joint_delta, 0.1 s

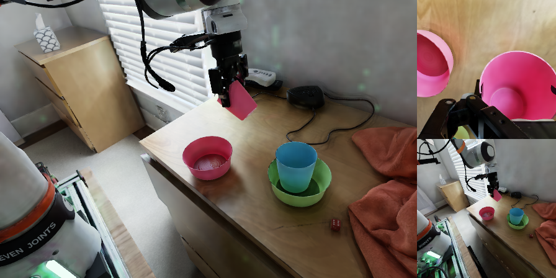R joints 2 13 9 -132 -15 138 92, 485 74 98, -10 -16 -98, 93 34 -15, 74. Camera 124 -398 450, 38 69 -62, 79 -59 -16

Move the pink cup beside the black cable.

R563541471528358513665460
